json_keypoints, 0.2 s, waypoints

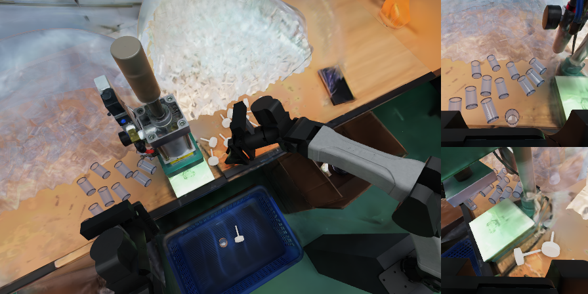R 517 -4 66, 34 76 -56, 78 -55 -29, 34. L 475 296 106, 82 1 -58, 1 -100 0, 49. Camera 336 126 716, 32 -18 -93, -48 -88 0
{"right": {"points": [477.0, -95.7, 132.3, 496.1, 10.6, 73.4, 538.5, -19.5, 57.8]}, "left": {"points": [377.2, 295.3, 175.0, 475.5, 262.0, 105.7, 474.9, 330.6, 105.8]}}

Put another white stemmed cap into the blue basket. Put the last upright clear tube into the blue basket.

{"right": {"points": [478.3, -94.4, 130.5, 497.3, 12.1, 71.6, 540.1, -18.5, 55.8]}, "left": {"points": [378.5, 295.3, 172.7, 476.7, 262.2, 103.1, 476.1, 330.4, 103.3]}}
